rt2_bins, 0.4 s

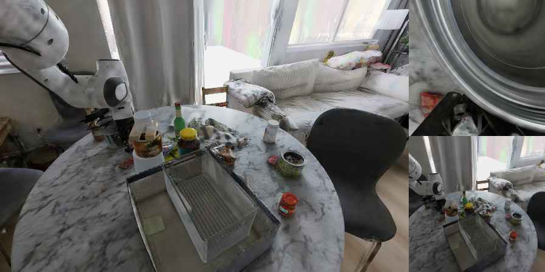R 627 133 18, -2 -2 -100, 97 23 -3, 48. Camera 298 -462 504, 67 46 -58, 57 -82 1

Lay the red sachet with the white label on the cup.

0 128 128 123 128 127 128 107
